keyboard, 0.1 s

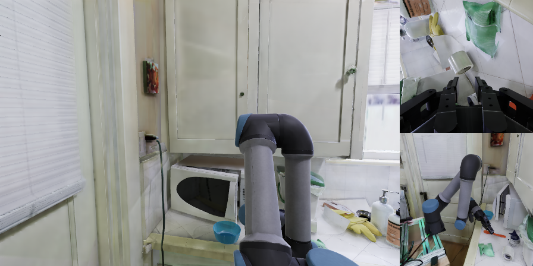R 387 460 777, 76 41 50, -49 87 4, 25. Camera 539, 0 10 100, 100 0 0

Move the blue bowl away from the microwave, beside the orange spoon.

> a17 r9 w2 i1 j2 x1
